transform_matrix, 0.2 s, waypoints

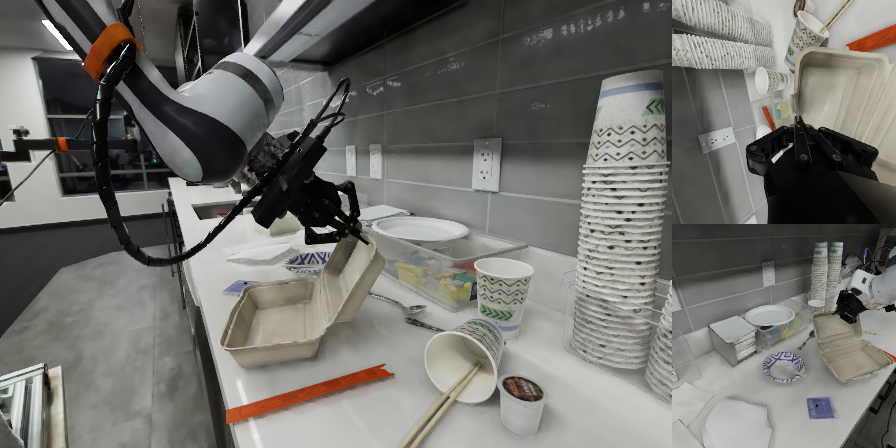R 532 -130 164, 65 -42 -63, -52 35 -78, 1. Camera 142 -518 314, 63 74 -22, 76 -65 -3
matrix: -0.549 -0.521 0.654 0.532 -0.836 0.353 -0.420 -0.130 -0.012 -0.777 -0.629 0.164; gripper: 0.001

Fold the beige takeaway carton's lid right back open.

matrix: -0.537 -0.655 0.531 0.554 -0.844 0.416 -0.340 -0.139 0.002 -0.631 -0.776 0.141; gripper: 0.000
